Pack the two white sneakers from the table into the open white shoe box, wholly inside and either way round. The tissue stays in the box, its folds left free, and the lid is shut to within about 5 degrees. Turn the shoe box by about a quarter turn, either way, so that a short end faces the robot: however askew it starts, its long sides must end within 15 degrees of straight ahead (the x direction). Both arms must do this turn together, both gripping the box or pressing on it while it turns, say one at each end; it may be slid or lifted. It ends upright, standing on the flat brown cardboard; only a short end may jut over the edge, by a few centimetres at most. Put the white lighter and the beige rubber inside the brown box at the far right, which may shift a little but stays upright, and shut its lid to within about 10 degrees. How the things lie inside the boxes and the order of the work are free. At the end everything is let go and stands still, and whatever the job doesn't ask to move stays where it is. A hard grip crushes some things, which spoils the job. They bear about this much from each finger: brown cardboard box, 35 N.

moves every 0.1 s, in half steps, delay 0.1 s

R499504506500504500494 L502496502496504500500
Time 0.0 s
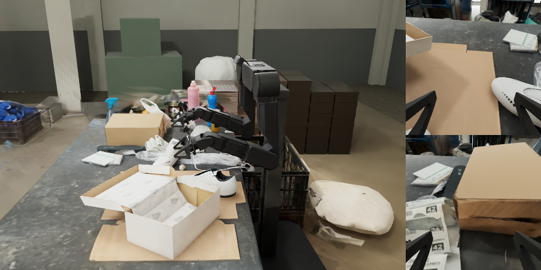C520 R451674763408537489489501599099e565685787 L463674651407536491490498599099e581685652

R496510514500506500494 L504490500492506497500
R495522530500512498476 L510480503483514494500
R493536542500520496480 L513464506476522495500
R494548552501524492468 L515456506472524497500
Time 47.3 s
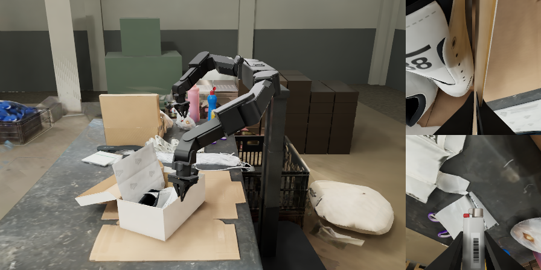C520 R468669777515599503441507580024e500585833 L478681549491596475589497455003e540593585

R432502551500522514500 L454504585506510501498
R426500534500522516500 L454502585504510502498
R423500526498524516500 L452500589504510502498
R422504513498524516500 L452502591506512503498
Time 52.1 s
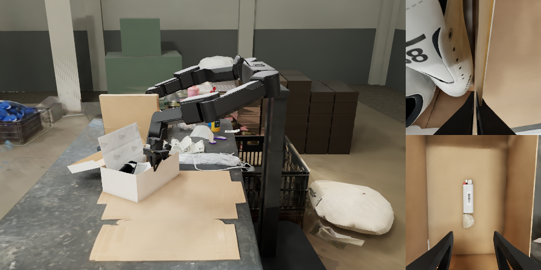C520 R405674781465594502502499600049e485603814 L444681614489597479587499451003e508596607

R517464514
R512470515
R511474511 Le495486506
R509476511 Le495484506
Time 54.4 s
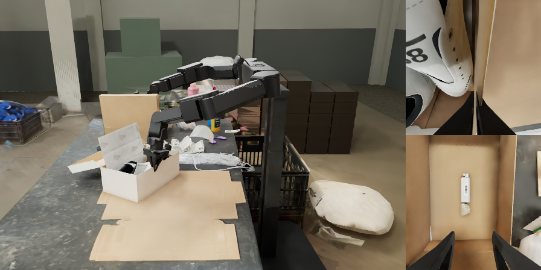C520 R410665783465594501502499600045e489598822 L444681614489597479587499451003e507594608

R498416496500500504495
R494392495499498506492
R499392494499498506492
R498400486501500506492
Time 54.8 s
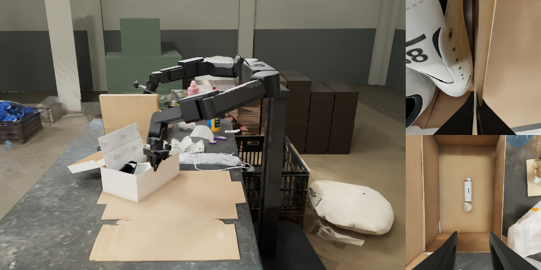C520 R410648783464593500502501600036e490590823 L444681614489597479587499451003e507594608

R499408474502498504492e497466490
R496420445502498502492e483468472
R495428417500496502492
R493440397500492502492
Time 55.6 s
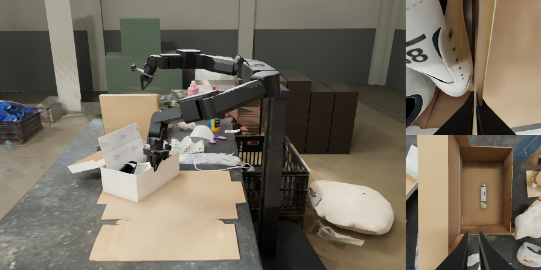C520 R411622764462592501503500600010e485577812 L444681614489597479587499451003e507594608

R493498421502498500495e475478437
R492500423502498500495e477476435
R492498429
R492502425
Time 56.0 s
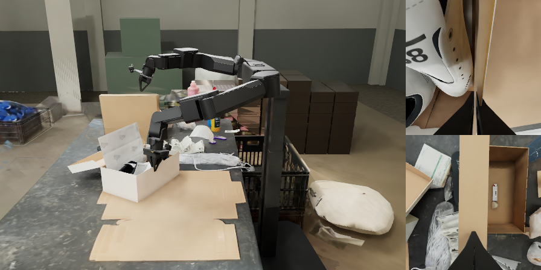C520 R411622750462593501502500600000e481574802 L444681614489597479587499451003e507594608

R494506423
R495522439500500500506
R494540459
R497568494
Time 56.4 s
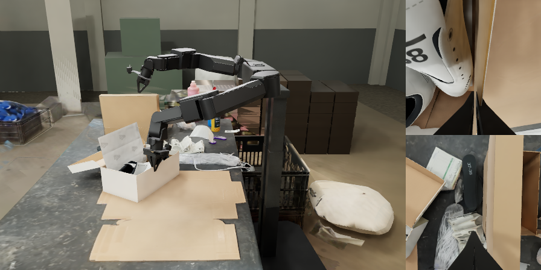C520 R410622738460592501501500600000e478574792 L444681614489597479587499451003e507594608

R499588510
R503576512
R503548543
R503526563
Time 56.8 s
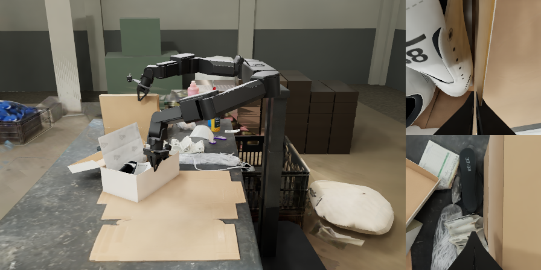C520 R409634740461592501502500600000e477581794 L444681614489597479587499451003e507594608

R501518561
R503524561
R506528557
R507528565
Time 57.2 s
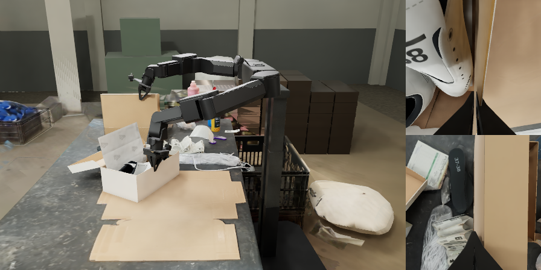C520 R409635752461592501502500600000e480582803 L444681614489597479587499451003e507594608

R504536571
R503540565
R506544559502498496500
R506552559501496492500
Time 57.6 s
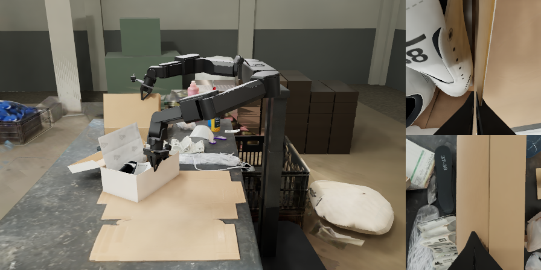C520 R410639765461592501502500600000e484585813 L444681614489597479587499451003e507594608

R504560557501494490500
R504566557501496490500
R500572556501500490500e512544521
R500578554501502490500e510548517
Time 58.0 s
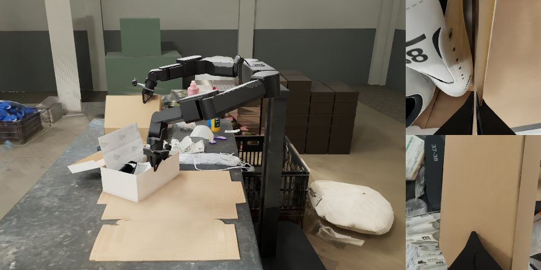C520 R410647774465594498495500600000e488589819 L444681614489597479587499451003e507594608

R501578548501502492500
R501574542501502494500
R500574536501502494500
R503582528503498490500
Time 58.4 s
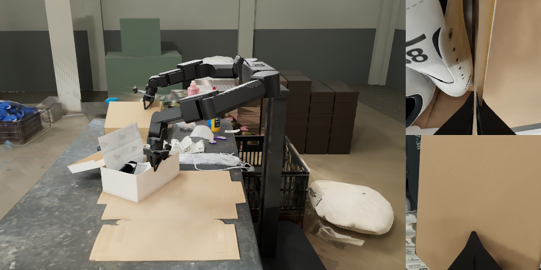C520 R410659780468595498492500600000e489595821 L444681614489597479587499451003e507594608

R504580523504496486500
R500576516504494486500
R501574508504492484500
R502562498502494486500
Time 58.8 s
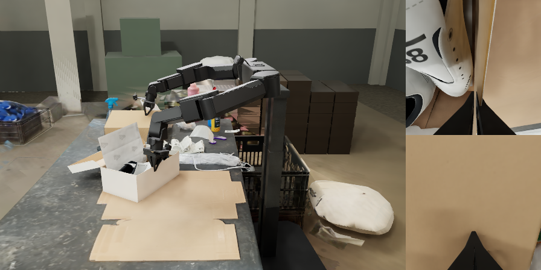C520 R410670785474597497487499599000e489600821 L444681614489597479587499451003e507594608

R502546496501496490500e490530481
R507524495501500494500
R508508487
R515482473
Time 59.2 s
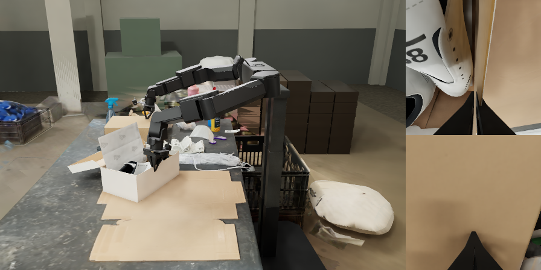C520 R411675786479598498486499599000e488602819 L444681614489597479587499451003e507594608

R522464462
R524456448498490502514
R522458448500490504507
R525476438500490504506
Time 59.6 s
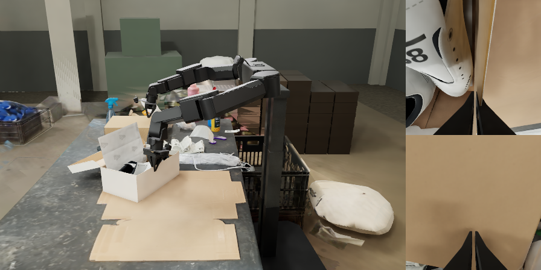C520 R415669779480598498485499599006e488600820 L444681614489597479587499451003e507594608

R526488426498486504500
R525494420497484506507
R524494414497484506506
R527494404498482504509
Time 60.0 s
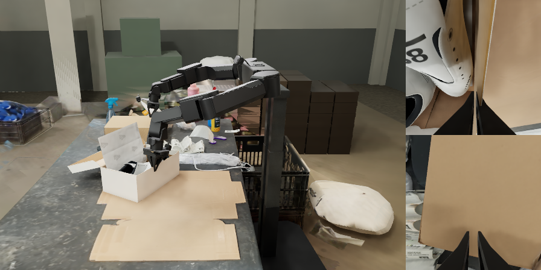C520 R420667770477597496480500598011e488600819 L444681614489597479587499451003e507594608

R527494404497482506507e481520470
R526494408497484506510e483522470
R532502407496484502507
R536512409498482500510
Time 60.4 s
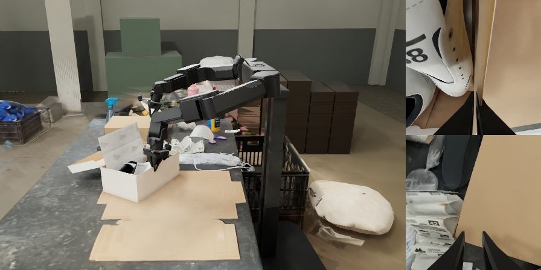C520 R422662755472596493473500596022e485601815 L444681614489597479587499451003e507594608

R534510409498484502507
R532508413498484502509
R534510411498484502506
R534510413498488502508
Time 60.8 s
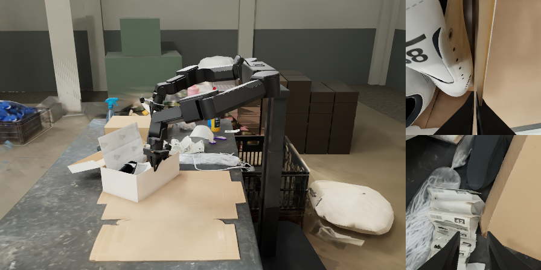C520 R427661741471595489465500594033e482602809 L444681614489597479587499451003e507594608

R538512414498488502506
R538516414496492500506e483534450
R540518414494496497500e486540448
R540520412489500495500
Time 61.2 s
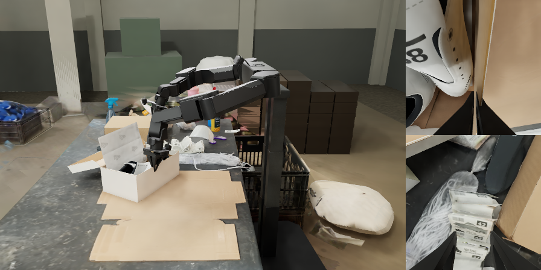C520 R431661728468594487463501593041e479604801 L444681614489597479587499451003e507594608

R538514412488502497500
R538514414487506494500
R542518412487508494500
R542518414487508494500
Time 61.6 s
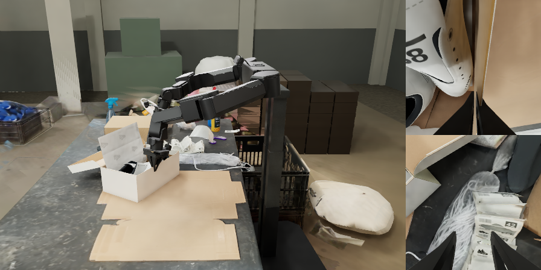C520 R436662715468593482469508595042e476610791 L444681614489597479587499451003e507594608

R542518412487508492500
R540518414485510492500
R538518414485510492500
R537522420487512492500
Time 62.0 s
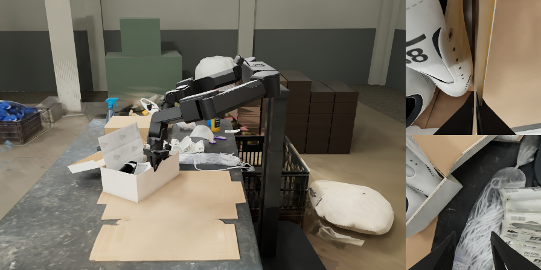C520 R442663700468592476478517596042e476617780 L444681614489597479587499451003e507594608

R533520421487514492500
R535520419487512492500e518560426
R535520421487514492500e523562424
R539526424487514489500
